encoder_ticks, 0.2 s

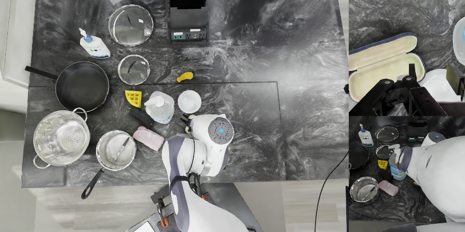R joints -7 4 -22 -136 17 147 21, 477 -246 132, 18 6 -98, 89 42 19, 40. Camera 453 -150 957, 12 -7 -99, -52 -85 0
1963,2096,1799,502,2238,3717,2285,40

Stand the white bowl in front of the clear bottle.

1927,2196,1798,609,2295,3681,2211,40
